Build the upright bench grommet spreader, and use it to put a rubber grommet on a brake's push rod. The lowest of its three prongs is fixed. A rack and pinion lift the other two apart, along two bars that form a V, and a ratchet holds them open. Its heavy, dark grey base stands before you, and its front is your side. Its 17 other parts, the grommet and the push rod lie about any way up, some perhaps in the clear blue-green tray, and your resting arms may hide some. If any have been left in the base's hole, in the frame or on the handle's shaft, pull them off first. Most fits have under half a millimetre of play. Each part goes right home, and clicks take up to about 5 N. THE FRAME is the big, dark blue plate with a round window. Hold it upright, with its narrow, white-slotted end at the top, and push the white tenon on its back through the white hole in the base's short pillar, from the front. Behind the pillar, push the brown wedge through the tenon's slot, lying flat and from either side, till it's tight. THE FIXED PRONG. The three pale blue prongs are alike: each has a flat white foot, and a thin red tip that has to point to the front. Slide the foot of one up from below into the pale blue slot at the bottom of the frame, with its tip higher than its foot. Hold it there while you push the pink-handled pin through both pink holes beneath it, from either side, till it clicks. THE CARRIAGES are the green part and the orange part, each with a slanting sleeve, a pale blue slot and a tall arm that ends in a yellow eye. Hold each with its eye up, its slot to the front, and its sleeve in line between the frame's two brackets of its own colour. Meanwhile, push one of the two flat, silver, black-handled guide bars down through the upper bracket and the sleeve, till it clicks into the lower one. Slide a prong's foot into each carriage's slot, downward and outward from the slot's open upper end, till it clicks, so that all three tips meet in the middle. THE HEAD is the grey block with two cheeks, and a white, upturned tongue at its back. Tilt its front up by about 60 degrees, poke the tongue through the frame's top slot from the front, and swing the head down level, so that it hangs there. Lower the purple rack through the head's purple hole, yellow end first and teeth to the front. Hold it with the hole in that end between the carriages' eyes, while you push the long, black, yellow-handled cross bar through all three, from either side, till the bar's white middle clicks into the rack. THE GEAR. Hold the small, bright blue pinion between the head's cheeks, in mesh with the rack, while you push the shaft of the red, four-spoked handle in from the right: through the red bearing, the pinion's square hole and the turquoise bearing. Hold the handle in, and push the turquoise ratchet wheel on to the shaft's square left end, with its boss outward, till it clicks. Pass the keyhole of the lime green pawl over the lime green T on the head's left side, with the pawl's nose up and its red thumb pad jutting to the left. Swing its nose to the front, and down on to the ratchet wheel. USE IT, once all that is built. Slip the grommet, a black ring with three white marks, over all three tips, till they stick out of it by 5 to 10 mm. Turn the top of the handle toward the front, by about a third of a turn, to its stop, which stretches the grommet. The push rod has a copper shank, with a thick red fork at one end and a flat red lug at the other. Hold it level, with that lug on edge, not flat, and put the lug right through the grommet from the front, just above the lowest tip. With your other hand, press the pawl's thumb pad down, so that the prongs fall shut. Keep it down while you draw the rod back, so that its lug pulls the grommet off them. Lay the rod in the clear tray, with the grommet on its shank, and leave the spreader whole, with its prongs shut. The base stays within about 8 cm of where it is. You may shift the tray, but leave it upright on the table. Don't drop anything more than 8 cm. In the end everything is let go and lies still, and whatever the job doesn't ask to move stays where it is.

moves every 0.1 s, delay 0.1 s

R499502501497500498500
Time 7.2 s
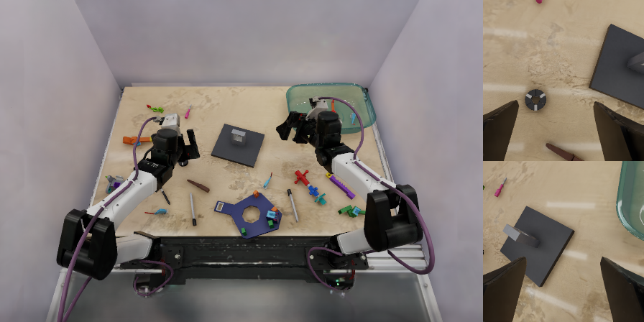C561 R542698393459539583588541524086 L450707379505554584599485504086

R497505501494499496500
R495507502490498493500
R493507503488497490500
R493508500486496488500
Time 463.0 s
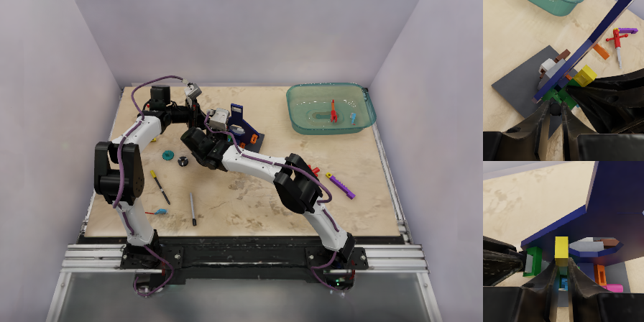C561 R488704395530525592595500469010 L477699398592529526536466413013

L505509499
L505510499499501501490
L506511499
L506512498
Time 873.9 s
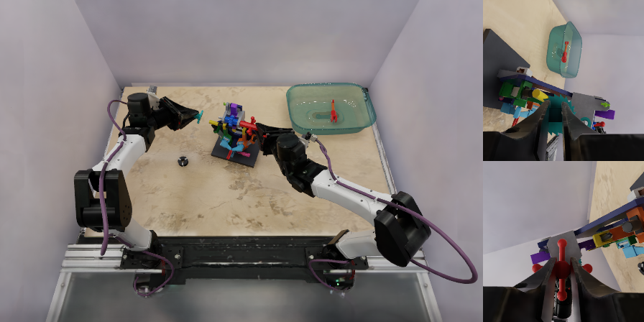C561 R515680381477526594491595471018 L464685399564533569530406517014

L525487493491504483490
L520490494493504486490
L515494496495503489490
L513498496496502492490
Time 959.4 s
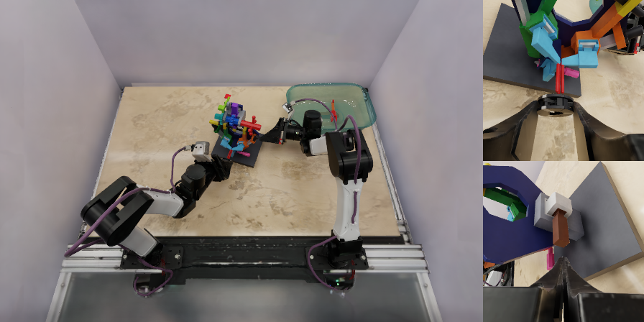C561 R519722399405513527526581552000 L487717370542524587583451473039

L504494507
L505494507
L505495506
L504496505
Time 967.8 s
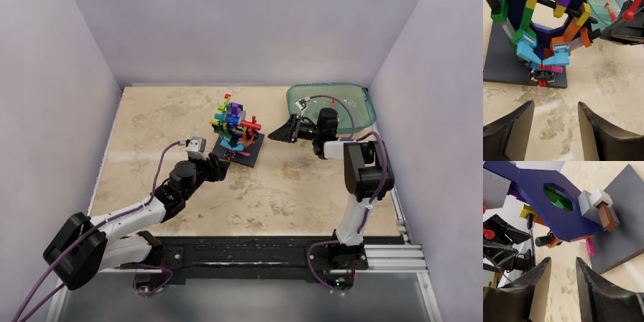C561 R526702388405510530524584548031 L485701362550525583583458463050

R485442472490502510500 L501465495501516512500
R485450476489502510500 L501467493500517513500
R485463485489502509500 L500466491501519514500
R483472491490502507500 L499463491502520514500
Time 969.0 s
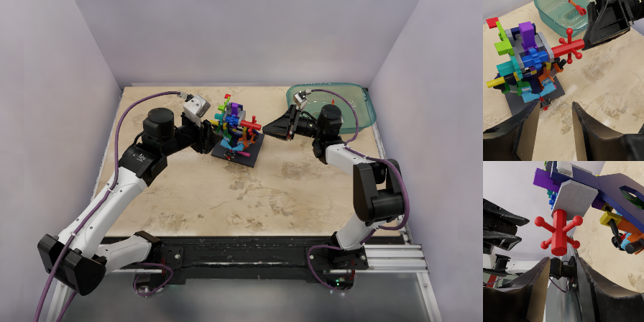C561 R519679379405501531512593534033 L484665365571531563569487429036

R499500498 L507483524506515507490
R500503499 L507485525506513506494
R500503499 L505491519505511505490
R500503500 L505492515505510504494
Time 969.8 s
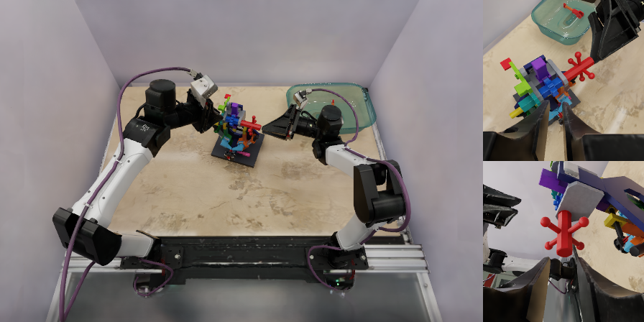C561 R518678379405500531512593536033 L487659377577532555558500418015

L503495517504507501493
L502495518503507501500
L502495518503507501493
L502494519504507501500
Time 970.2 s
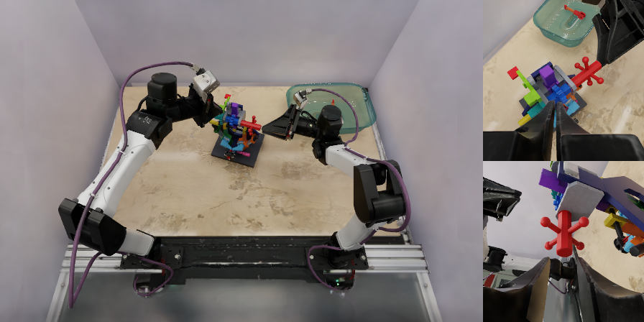C561 R518678379405500531512593536033 L487658382578532553555504417002

L502496518504507501500
L502497517503507501500
L502497518503506501500
L502497518503506501500
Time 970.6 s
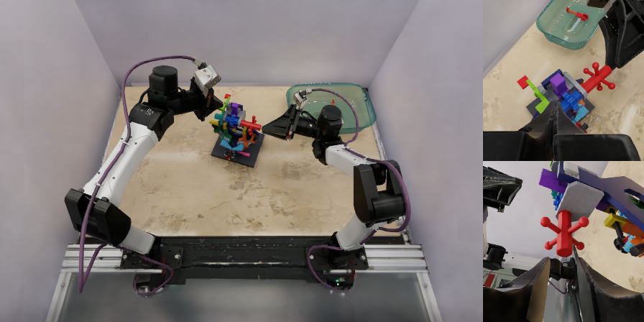C561 R518678379405500531512593536033 L488658387580532552552507415000

L501499518503506501500
L501499518503506501500
L500500519503506501500
L500500518503506501500
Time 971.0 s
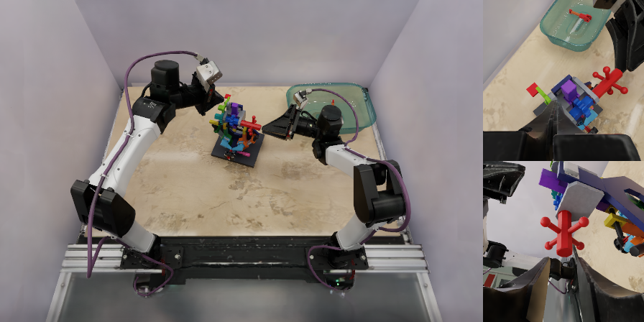C561 R518678379405500531512593536033 L488658392580532551550511414000

L500501518503506500500
L500501517503506500500
L501501518504506500500
L501499519504506500500
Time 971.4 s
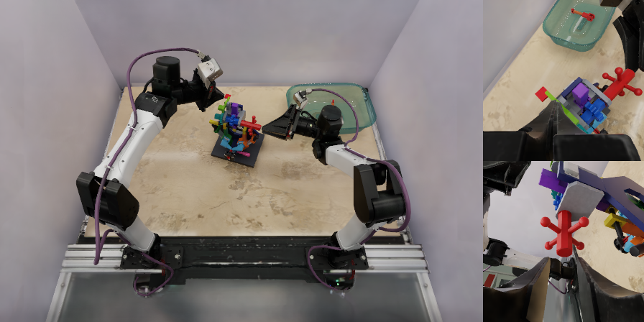C561 R518678379405500531512593536033 L488660396581532549548513413000

L501499519505506500500
L501498519505506500500
L501500518505506500500
L501499517505506499500
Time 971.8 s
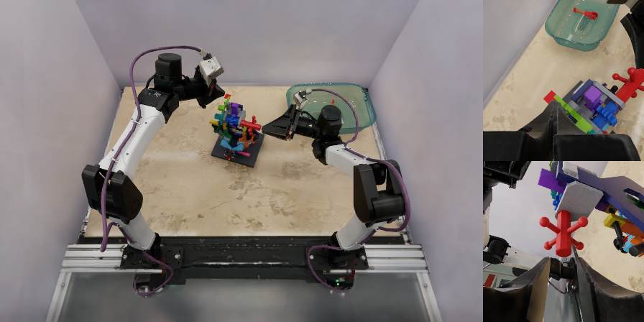C561 R518678379405500531512593536033 L488661400582532548545515412000

L501499513504505499500
L501498512504505498500
L503497512504504498500
L503497512504504498500
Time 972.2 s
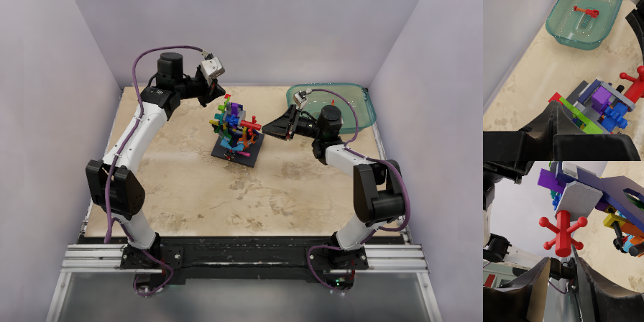C561 R518678379405500531512593536033 L489663403582532547544516412000

L504498512504504498500
L505499510503504498500
L505498509503504498500
L504497507503504498500
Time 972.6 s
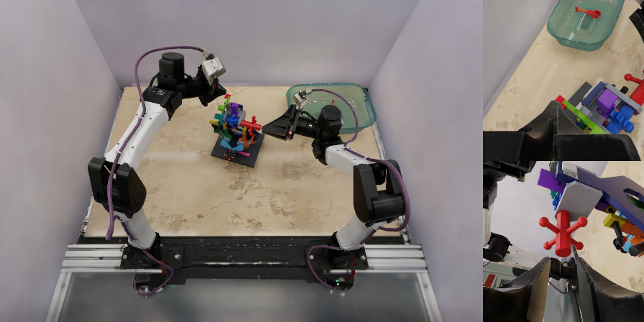C561 R518678379405500531512593536033 L489664404583532547544517412000

L502496506503504499500
L502496506502503499500
L502496505502503499500
L502496505502503498500
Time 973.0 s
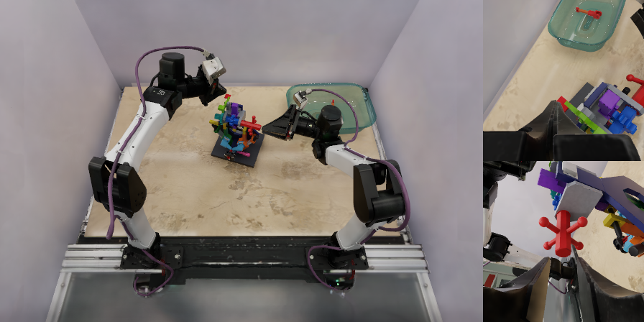C561 R518678379405500531512593536033 L490664405583531547543518412000

L501498504501503499500
L502498502501503499500
L500498502
L498498500
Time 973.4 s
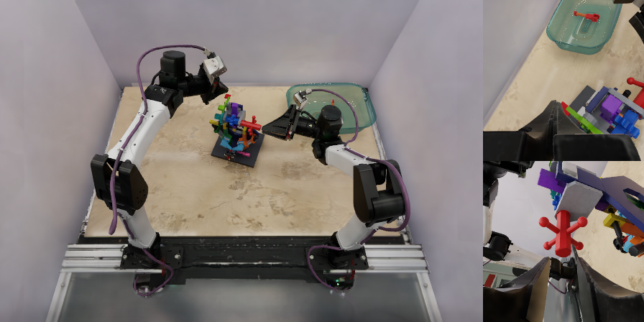C561 R518678379405500531512593536033 L491664406584530545541519411000

L498499500
hold
hold
hold
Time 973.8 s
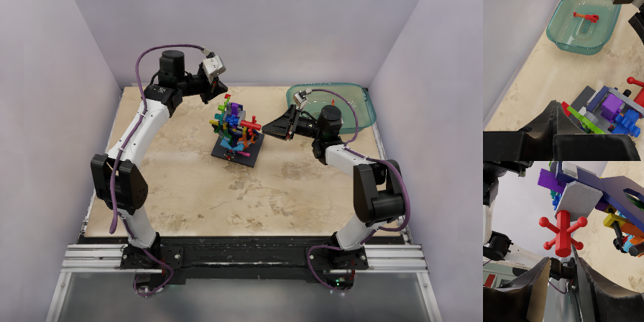C561 R518678379405500531512593536033 L491664406585529544540519410000

R496499501
R492499503
R489500504
R488499506
R489496508
R490492509503502500500
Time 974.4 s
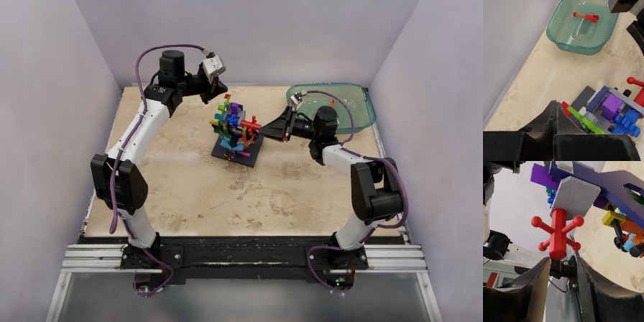C561 R515681378404501529511593534033 L491664406585529544540519410000

R490490510503502501500
R490490510503502501500
R493491509503502500500
R496491508503502500500
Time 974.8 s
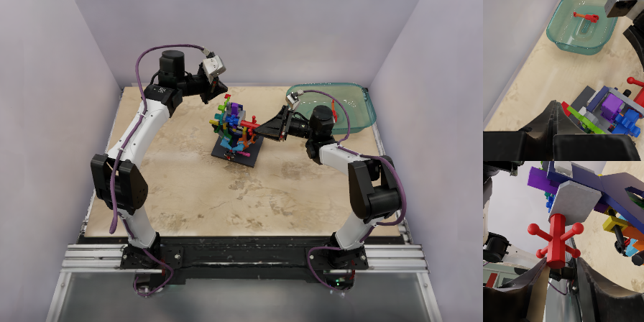C561 R513681379404501529512593534033 L491664406585529544540519410000

R498490507503502500500
R499490507503502500500
R499491506503502500500
R499491506503502500500
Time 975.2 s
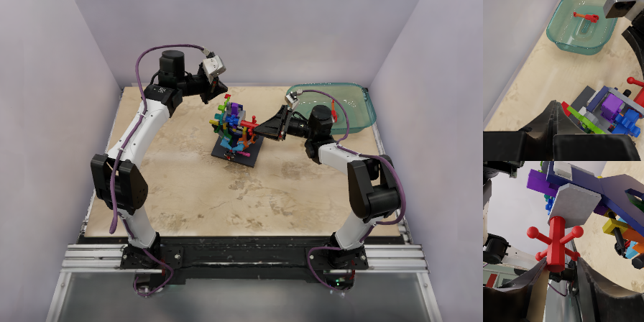C561 R512681380405501530512593534033 L490664406585529544540519410000

R499492505503501500500
R499495503
R499498501
hold
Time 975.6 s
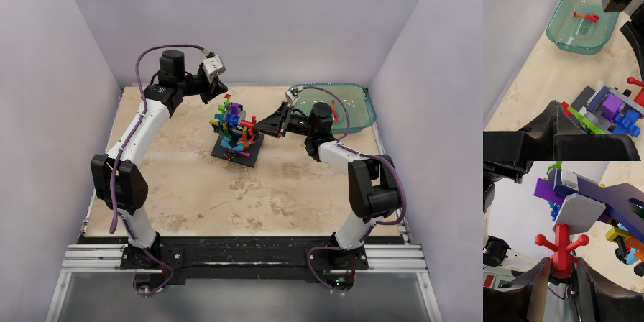C561 R512678381405500531512592536033 L490664406585529544540519410000

hold
hold
hold
R500500499500500500467
R500500499500500500467
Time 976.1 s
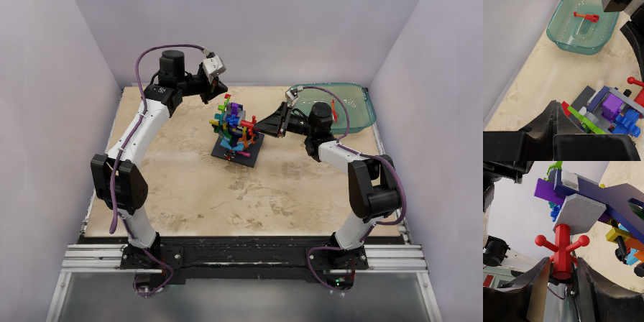C561 R512678381405500531512592536027 L490664406585529544540519411000

R500500500500500500478
R500500500500500500483
R500500499500500500483
R500500499500500500483
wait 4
R500500500504500499490
R500499499509500497490
R500499499514500496490
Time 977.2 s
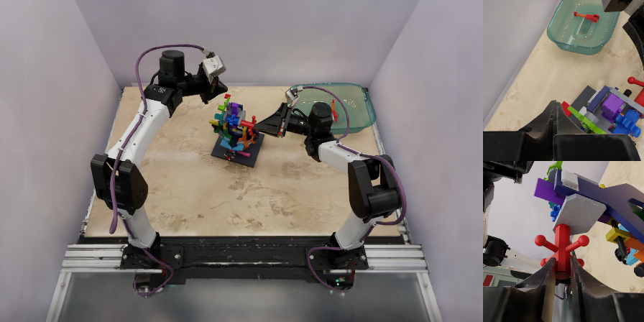C561 R512679381405500531512592537018 L490664406585529545541519411000

R500498499517500495490
R500498499518500494490
R500498499518501494490
R500498499518501493490
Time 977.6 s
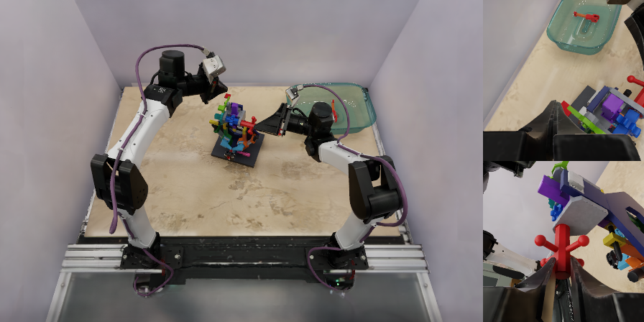C561 R512678381405500531516585550018 L490664406585529545541519411000

R500498499518501493490
R500498499518501493490
R500498499519501493490
R500498499519501494490
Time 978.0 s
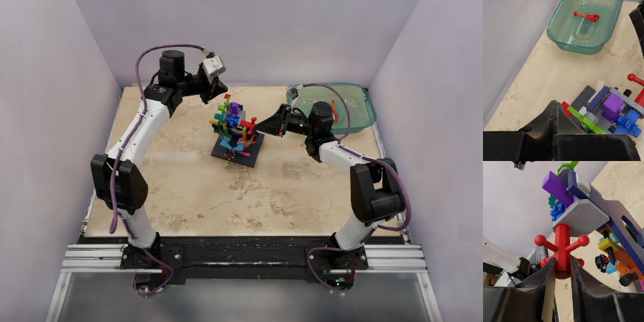C561 R512678381405500531521575563018 L490664406585529545541519411000

R500498499519501494490
R500499499519501494490
R500499498519501493490
R500499498519501493490
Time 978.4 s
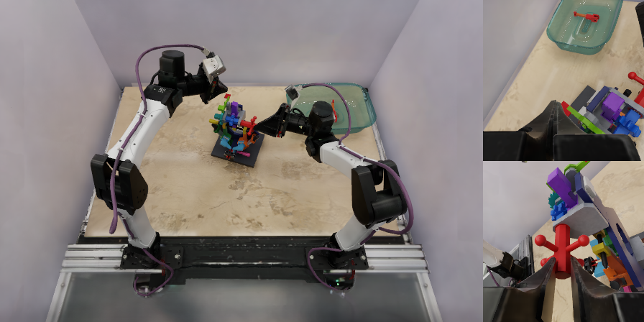C561 R512678381405500530524562575018 L490664406585529545541519411000

R500499498519501493490
R500499498519501494490
R500499498519501494490
R500499498520501494490
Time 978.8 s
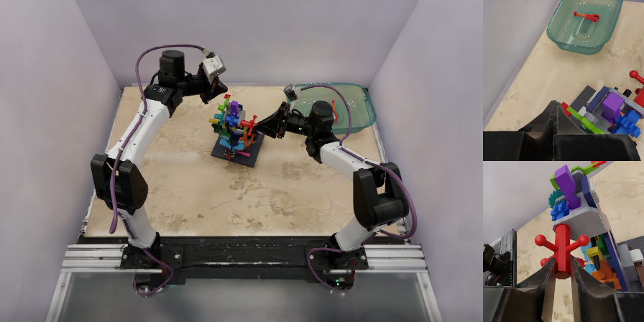C561 R512678381405501530527547584018 L490664406585529545541519411000

R500500498520501494490
R500499498520501494490
R500500498520502494490
R500499497520502494490
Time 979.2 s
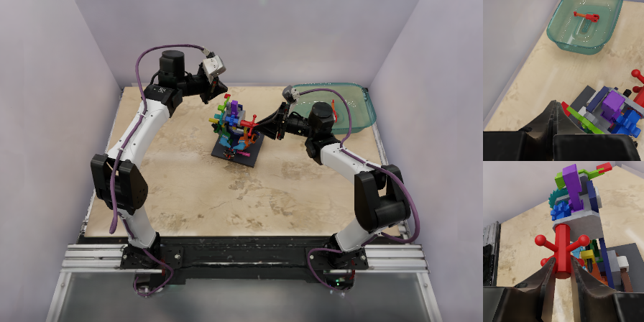C561 R511678381405501530529531591018 L490664406585529545541519411000

R500499498520502494490
R500500498520501494490
R500500498520501494490
R500500498520501494490
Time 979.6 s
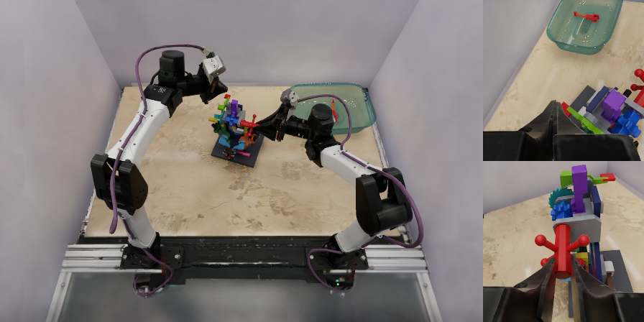C561 R511678380405501531530513594018 L490664406585529545541519411000

R500500498520501494490
R500500498519501494490
R500500498519501494490
R500500498520501494490
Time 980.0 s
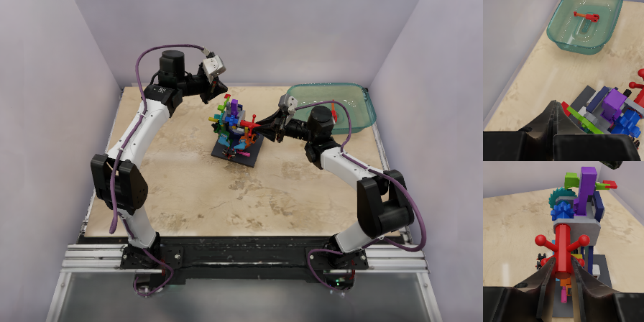C561 R511678380405500531531495595018 L490664406585529545541519411000

R500500498520501494490
R500500498520501494490
R500500498520501494490
R500500498520501494490
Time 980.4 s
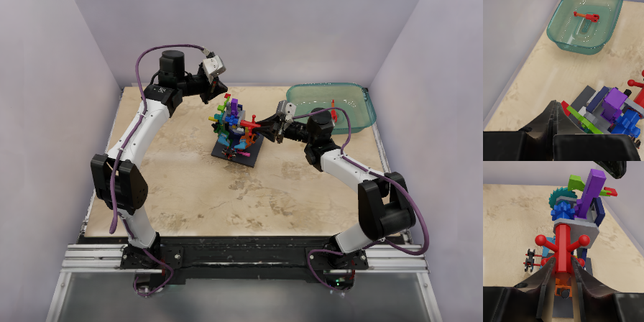C561 R511678380405501531530478593018 L490664406585529545541519411000

R500500498520501494490
R500500498520501494490
R500500498520501494490
R500500498520501494490
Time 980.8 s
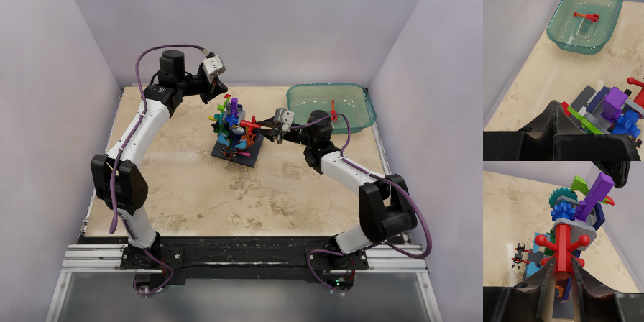C561 R511678380405501531528461587018 L490664406585529545541519411000

R500501498519501494490
R501501498519501494490
R501501498520501494490
R501501498520501494490
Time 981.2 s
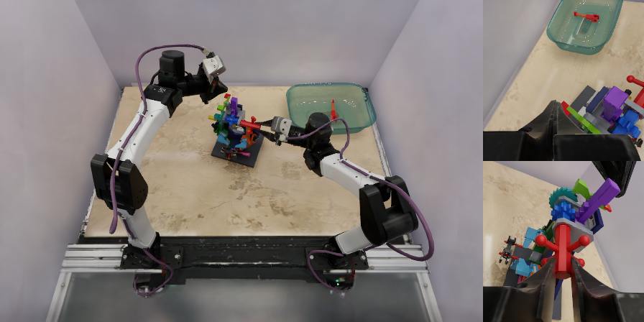C561 R511678379405501531525445579018 L490664406585529545541519411000

R501501498519501494490
R501501498519501494490
R501501498519501495490
R501501498519501495490
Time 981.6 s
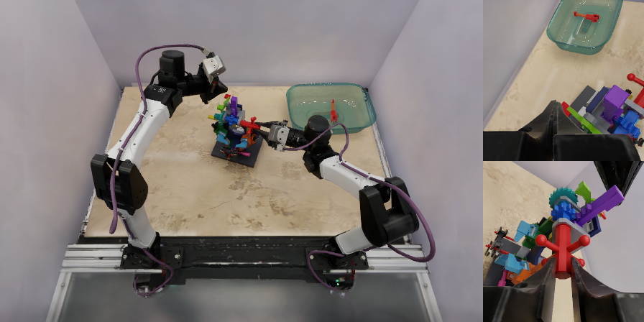C561 R511678379405501531522430568018 L490664406585529545541519411000

R501501498519501495490
R501501499519501494490
R501501498519501494490
R501501498519501494490
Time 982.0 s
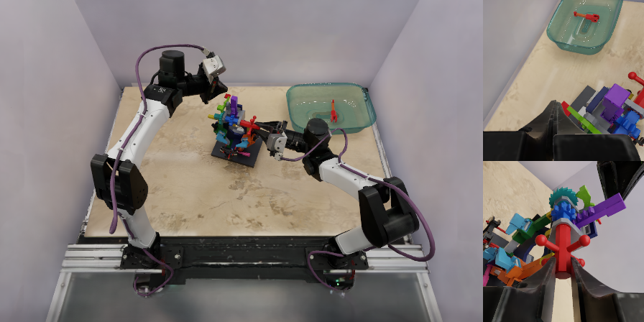C561 R511678379405501531518419555018 L490664406585529545541519411000

R501501498519501494490
R501500499514501496490
R501500499511501497490
R501500499508501498490
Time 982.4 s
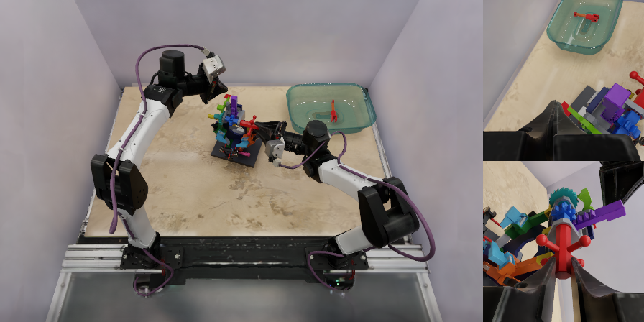C561 R511678379405501531514412545018 L490664406585529545541519411000

R501500499507501499490
R501500499506501499490
R501500499506501499490
R501500499505500499490
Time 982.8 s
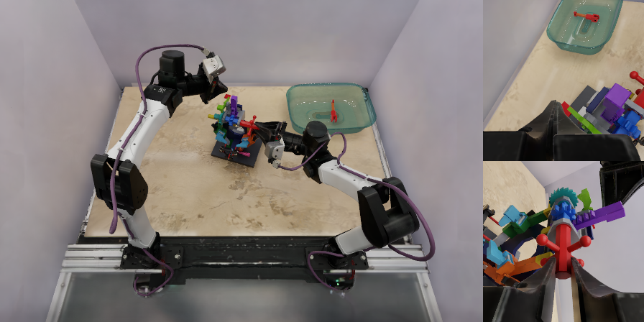C561 R511678379405501531514411543018 L490664406585529545541519411000

R501500500504500499490
hold
hold
hold
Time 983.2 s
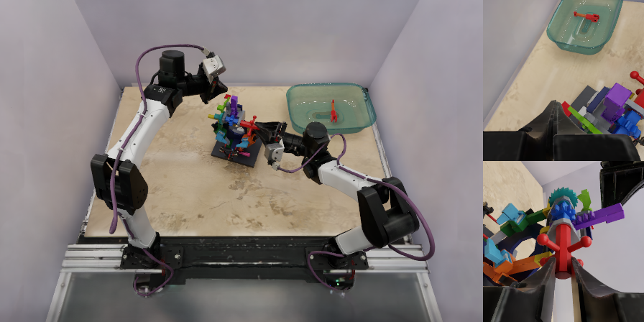C561 R511678379405500532513409539018 L490664406585529545541519411000

hold
hold
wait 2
R500499500499500501514
R500499500499500501514
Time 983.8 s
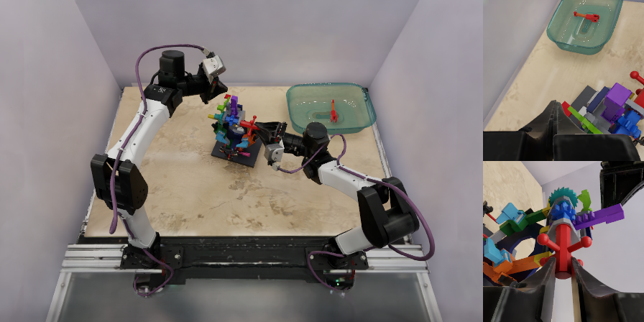C561 R511678379405500532513409539019 L490664406585529545541519411000

R500499500499500501513
R500501500496500501500
R500502500495500501500
R500503500495500501500
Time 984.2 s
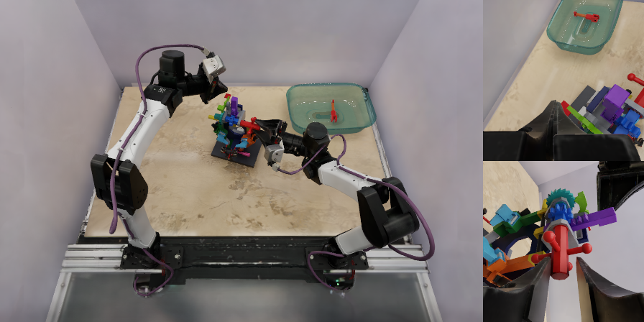C561 R511678379405499532512407535031 L490664406585529545541519411000

R500503500495500500500
R505503498496500500500
R509502497
R511502496
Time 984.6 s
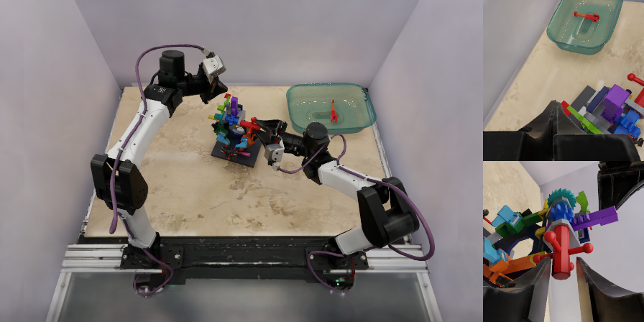C561 R511678379405500532513408538031 L490664406585529545541519411000

R512500496
R512499496
R512500495
R512501495
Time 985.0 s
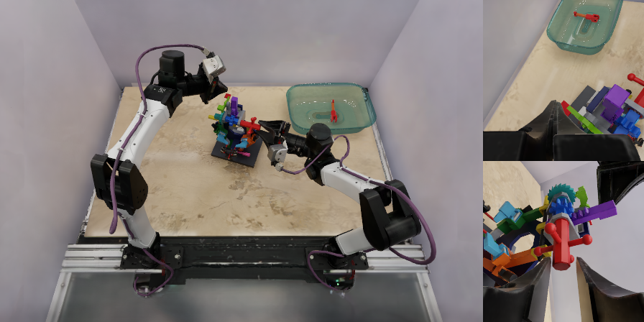C561 R514678378405500533514409538031 L490664406585529545541519411000

R511501495
R507500496
R504500496
R502501497
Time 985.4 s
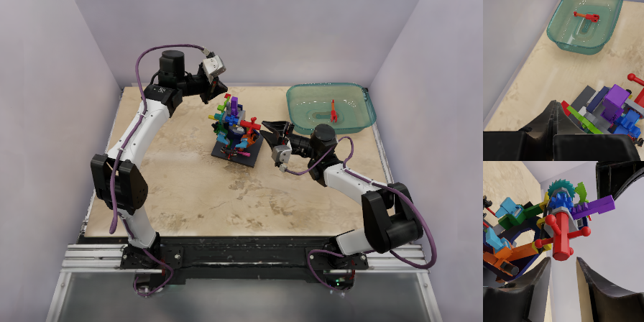C561 R516678378405500533514409538031 L490664406585529545541519411000

R503501497
R503501497
R503501498
R502500498
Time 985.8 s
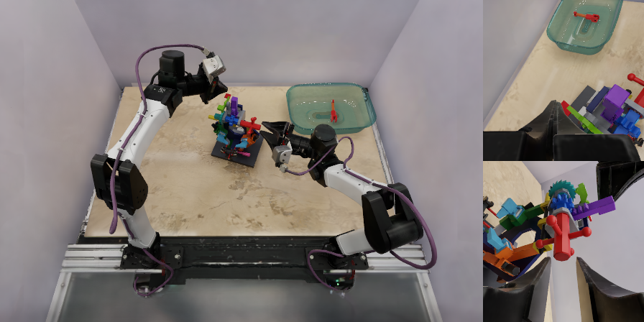C561 R516678377405500532513409539031 L490664406585529545541519411000

hold
hold
hold
hold
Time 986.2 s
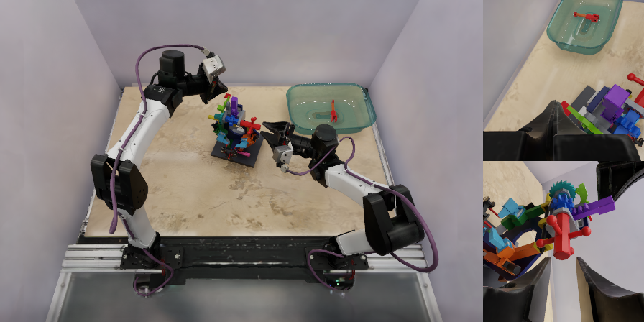C561 R517678377405500532513409539031 L490664406585529545541519411000

hold
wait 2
R509501499
R517501498499501500500
R527505506494506500500
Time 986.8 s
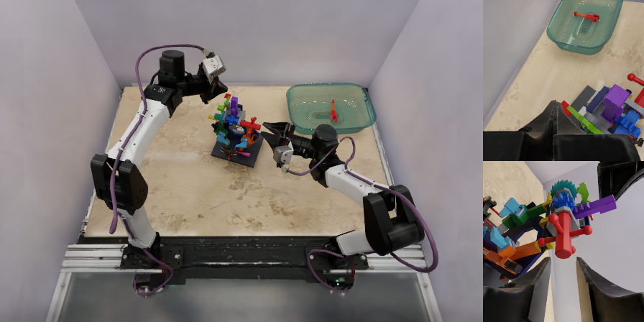C561 R518679377405501532513409540031 L490664406585529545541519411000

R530507513489510501500
R529512520484514501500
R528518524480517501500
R527519526479519501500
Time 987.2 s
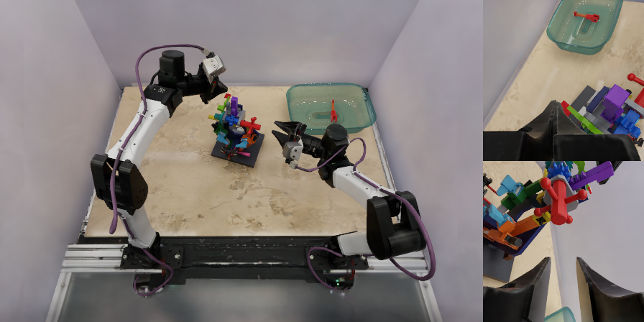C561 R527681380409504541517413546031 L490664406585529545541519411000

R529517529479520502500
R530513532480521502500
R531512533481522503500
R531515533480522503500
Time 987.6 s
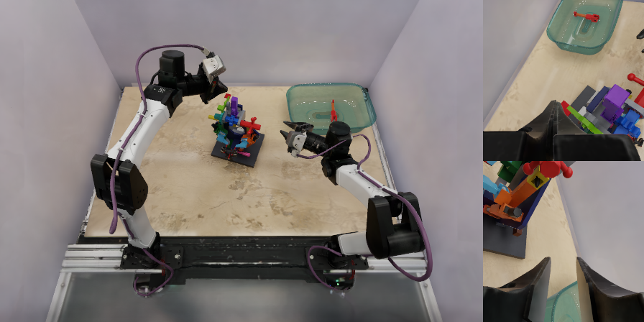C561 R536686386417512555528424559031 L490664406585529545541519411000

R531520532479523503500
R533520531479523503500
R533519530480523503500
R534517530480523504500
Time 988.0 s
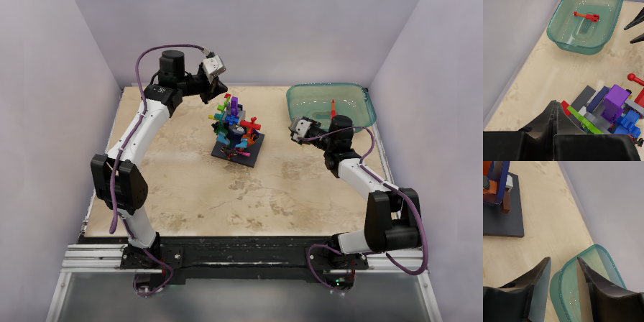C561 R545692393430523567542437565031 L490664406585529545541519411000

R534517530481523504500
R534517529481524505500
R534517528482524505500
R533516527483523505505
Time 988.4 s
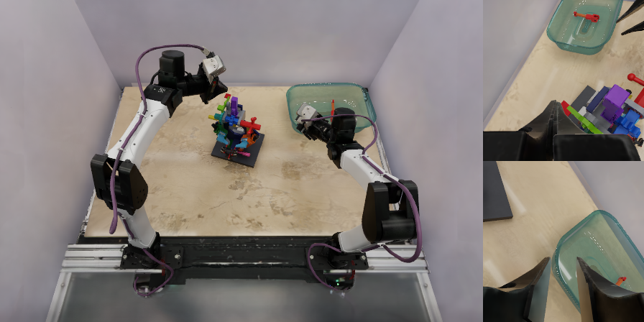C561 R554697400444534576558451565031 L490664406585529545541519411000

R532514527484522505505
R529512524487520505506
R526510522489518504500
R521508519491516504500
